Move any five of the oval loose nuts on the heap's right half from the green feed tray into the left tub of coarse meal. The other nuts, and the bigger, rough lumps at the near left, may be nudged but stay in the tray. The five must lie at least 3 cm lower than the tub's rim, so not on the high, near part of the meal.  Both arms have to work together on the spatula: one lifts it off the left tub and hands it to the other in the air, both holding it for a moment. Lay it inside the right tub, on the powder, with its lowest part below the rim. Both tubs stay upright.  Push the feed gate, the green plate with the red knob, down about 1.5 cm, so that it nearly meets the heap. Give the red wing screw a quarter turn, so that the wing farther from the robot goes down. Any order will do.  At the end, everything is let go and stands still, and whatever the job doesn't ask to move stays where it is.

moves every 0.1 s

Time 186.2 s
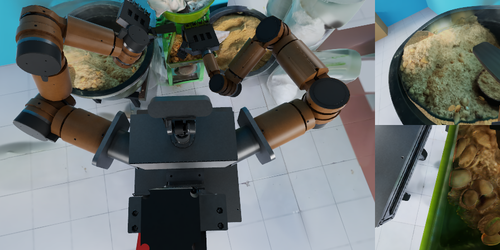C575 R495742411470596498467488406053e576684389 L433731422452587491460487591024e397632353

R500499498
R500499498499500499500
R500500498498499498500
R500499498498499499510
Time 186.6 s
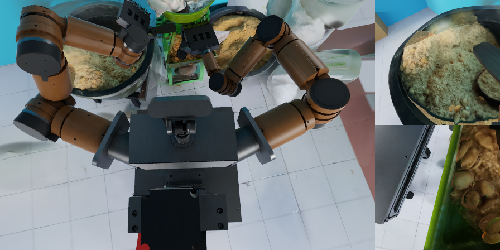C575 R495742410474596495467487406055e576682388 L433731422452587491460487591024e397632353

R500499498498500499510e498489497
R500499498498500498500e497487495
R500498498499500498500
R500499498498500499500
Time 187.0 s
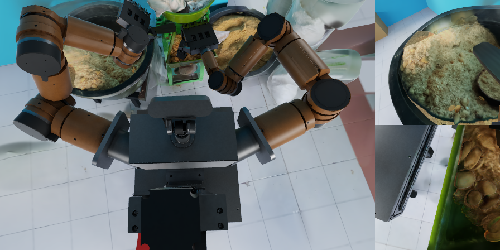C575 R496742409477597493467485407062e576678387 L433731422452587491460487591024e397632353

R500499498498500499500
R500499497498500498500
R499499497e498488495
Re498488495
